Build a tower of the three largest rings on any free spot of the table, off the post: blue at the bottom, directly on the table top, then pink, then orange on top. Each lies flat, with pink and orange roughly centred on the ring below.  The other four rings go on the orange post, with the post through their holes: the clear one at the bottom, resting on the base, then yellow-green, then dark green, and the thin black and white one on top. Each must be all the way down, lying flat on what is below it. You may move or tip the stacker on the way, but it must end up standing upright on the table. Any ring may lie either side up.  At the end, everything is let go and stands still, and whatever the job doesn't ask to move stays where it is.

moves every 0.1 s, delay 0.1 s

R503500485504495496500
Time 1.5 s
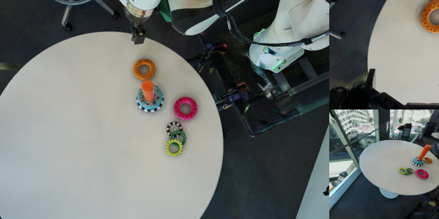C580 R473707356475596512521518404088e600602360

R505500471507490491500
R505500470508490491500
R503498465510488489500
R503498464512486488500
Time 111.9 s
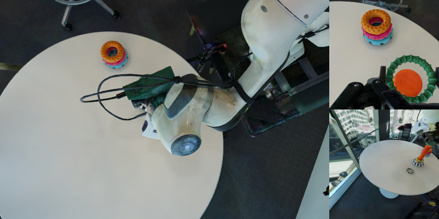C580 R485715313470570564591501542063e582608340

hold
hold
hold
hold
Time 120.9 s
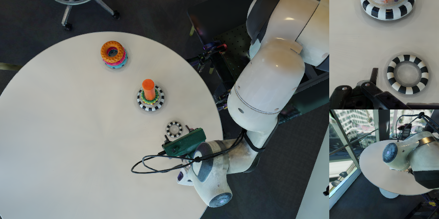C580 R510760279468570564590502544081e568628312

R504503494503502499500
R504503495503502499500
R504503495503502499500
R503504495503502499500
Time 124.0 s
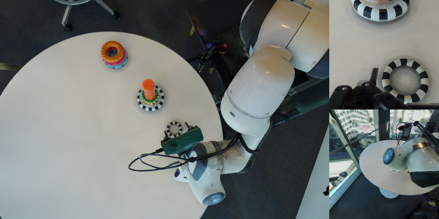C580 R509765283471568568591498541081e565631311

R496508500
R497506500
R498503500
hold
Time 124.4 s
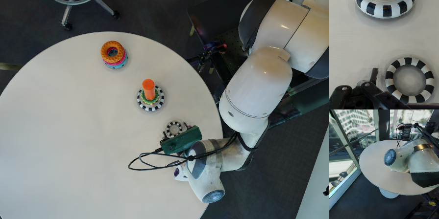C580 R508767283470568567591499542081e564631311

hold
hold
hold
R500499499500500501460
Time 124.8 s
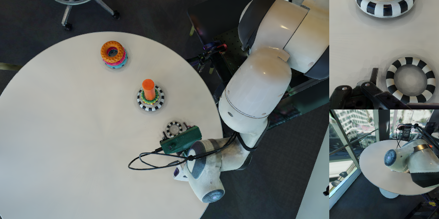C580 R508767283470568567591499542081e564632311

R500499499500500501460
R501499499500500500460
R501499499500500500460
R501499499500500500460
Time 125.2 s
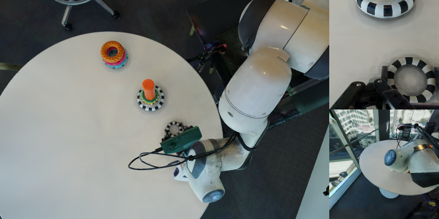C580 R508767283470568566591500542059e564632311

R501499499500500500460
R501499499500500500460
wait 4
R501490500
R501481500
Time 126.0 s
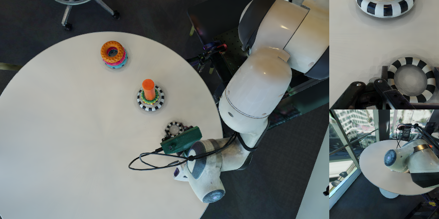C580 R508767283470568566591500542059e565631311

R497463505
R496447510
R492433521
R489426530
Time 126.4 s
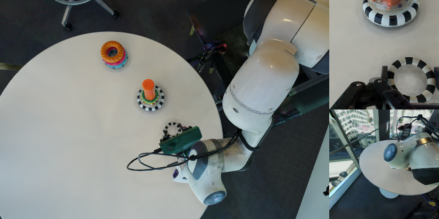C580 R505756282468568566591503542059e568626315

R487423537501500497490
R487424540501500497490
R488425540501500496490
R489427540501500496490
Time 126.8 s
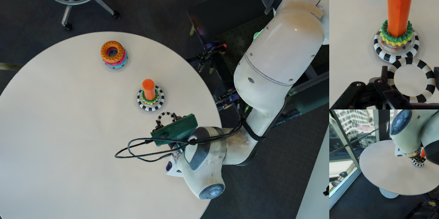C580 R499734290467568565591503542059e574616325

R484436545501501496490
R479444550501501497490
R480465548502501497490
R484482542502500496490
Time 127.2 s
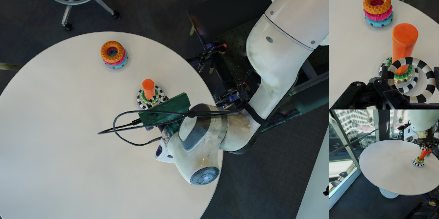C580 R491716301468568565591503541059e580610334

R489494532502499497490
R491500524501498497490
R491501518
R491500515
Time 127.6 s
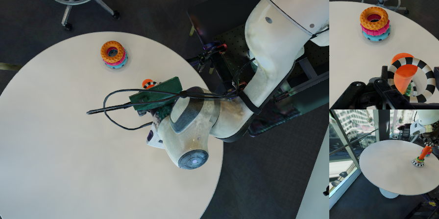C580 R488715308470568567592501540059e581608338

R491498514
R492498514
R492498514
R492498514
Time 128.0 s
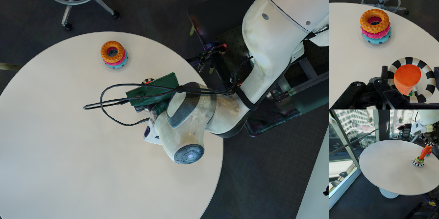C580 R487715311470568567591501540059e581608338

R493498511
R495498509
R497498507
R497498506
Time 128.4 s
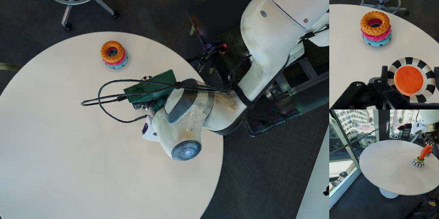C580 R486715312470568567591501540059e581608339

R497498506
R497498506
R498498505
R499499504
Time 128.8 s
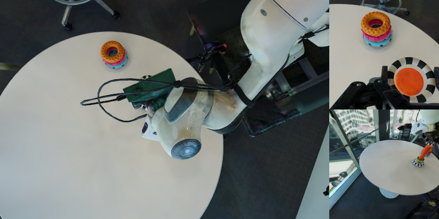C580 R485715313470569566591500542059e581608339

hold
hold
hold
hold
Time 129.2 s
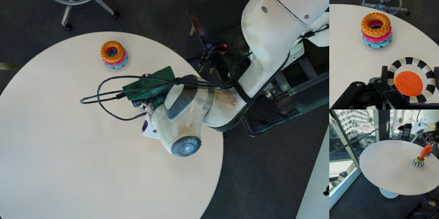C580 R485715314469569566591500542059e582608340

hold
R500503500
R501506501
R501509501
R501512501
R500515501
R499517500
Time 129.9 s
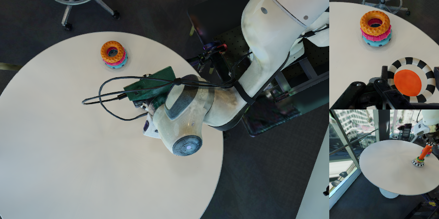C580 R486717314469569566590499544059e582608340

R498521500
R498524499
R497534499500503502490
R498544499500503502490
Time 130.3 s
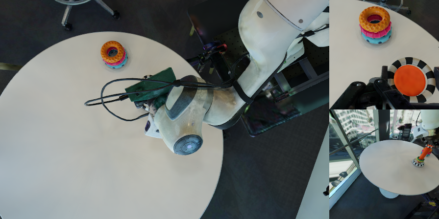C580 R486722315469569565590499544059e580609339

R497537499501503502490
R497540499
R497539498
R496538498
